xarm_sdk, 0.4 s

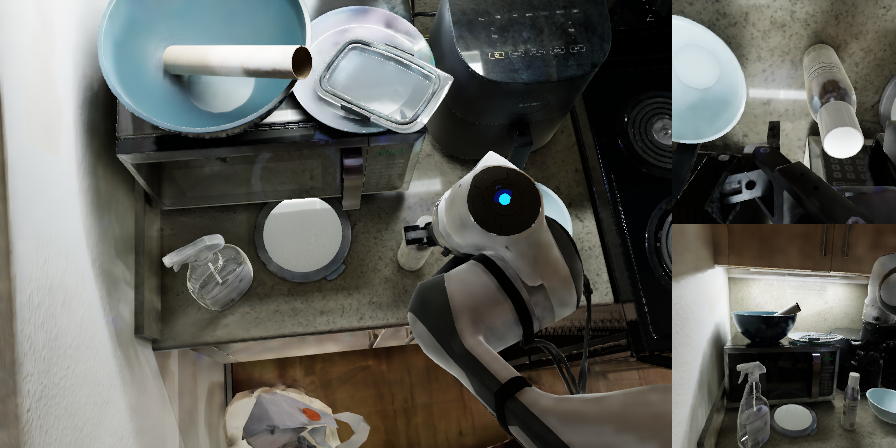R 522 9 245, 16 -8 -98, 21 98 -4, 71. Camera 342 252 1126, 27 -10 -96, -34 -94 0
arm.set_servo_cartesian([521.6, 8.9, 245.3, -177.6, 10.2, 168.1])
arm.set_gripper_position(682)

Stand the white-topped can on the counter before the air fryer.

arm.set_servo_cartesian([539.5, 23.2, 238.6, -179.7, 10.1, 165.0])
arm.set_gripper_position(677)
